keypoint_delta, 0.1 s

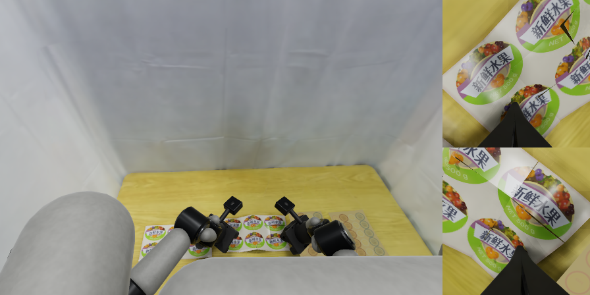R 187 690 282, -39 89 24, 76 17 62, 0. L 17 690 284, 41 89 21, 72 -19 -66, 0. Base. Camera 704, -1 71 70, 100 1 0

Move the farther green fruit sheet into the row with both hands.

R500496499500501498500501498 L499495499498501499498501499 B500500500
